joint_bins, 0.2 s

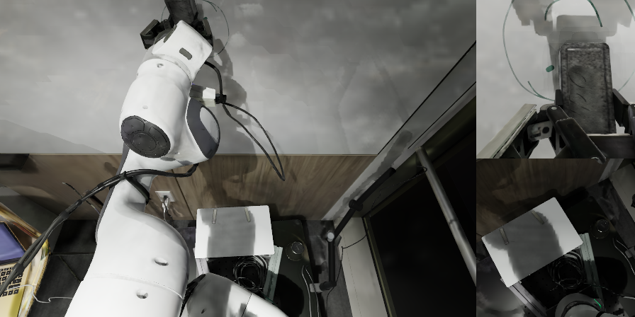R joints -29 -41 33 -138 -5 188 24, 555 110 750, 100 -6 -6, 6 100 -1, 51. Camera -2 6 1054, 54 -1 -84, -2 -100 0

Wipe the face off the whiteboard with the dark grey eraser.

130 128 126 131 128 125 127 31
